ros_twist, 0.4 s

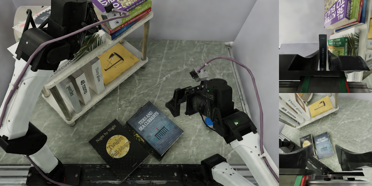R 221 -165 240, 70 51 -50, 45 -86 -25, 86. L 358 181 503, 95 -1 -30, -29 -30 -91, 25. Camera -180 6 957, 52 -4 -86, -1 -100 4

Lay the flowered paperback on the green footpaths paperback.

right_twist: {linear: {x: 0.000, y: 0.000, z: 0.000}, angular: {x: 0.00, y: 0.00, z: 0.00}}
right_gripper: {position: 0.086}
left_twist: {linear: {x: 0.009, y: 0.004, z: -0.003}, angular: {x: -0.02, y: 0.00, z: -0.03}}
left_gripper: {position: 0.014}
